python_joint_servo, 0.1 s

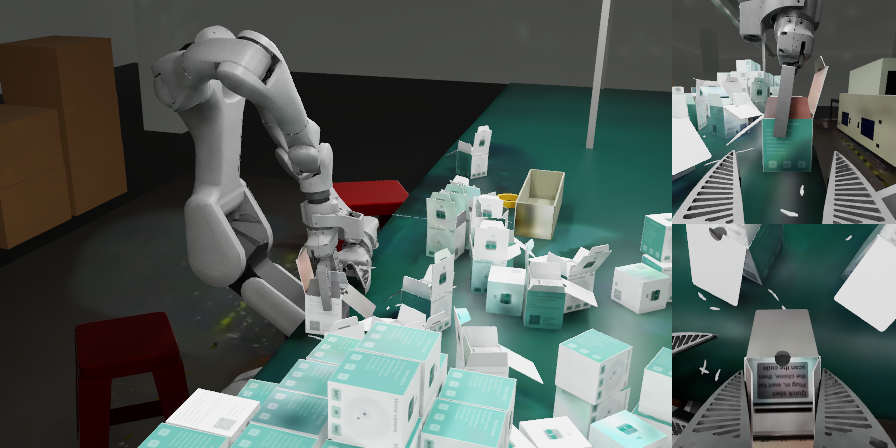R joints 34 -37 -149 -135 158 1 -46, 349 -134 82, 13 1 -99, 11 -99 0, 96. L joints 85 37 38 -69 -33 -37 -62, 330 -29 58, 10 -99 -7, -99 -10 0, 118. Camera 909 -1670 861, -32 88 -34, 94 34 0
right.servo_j([0.600, -0.648, -2.607, -2.357, 2.755, 0.020, -0.795])
right.gripper.move(0.096)
left.servo_j([1.475, 0.644, 0.670, -1.207, -0.570, -0.654, -1.083])
left.gripper.move(0.118)

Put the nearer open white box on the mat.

right.servo_j([0.599, -0.648, -2.606, -2.349, 2.754, 0.028, -0.787])
right.gripper.move(0.120)
